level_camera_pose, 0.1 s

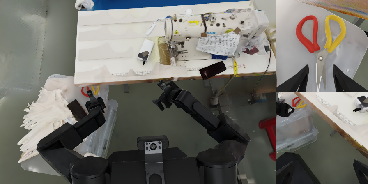R 92 996 390, -56 71 43, 60 0 80, 99. L -287 1193 427, -28 71 65, 92 0 40, 42. Camera 1108, -2 93 37, 100 2 0
R523749348444571543560500580099 L428798357472571565592500540042

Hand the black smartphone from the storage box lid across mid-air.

R523749348444571543560500580100 L428796355470571564591500542042
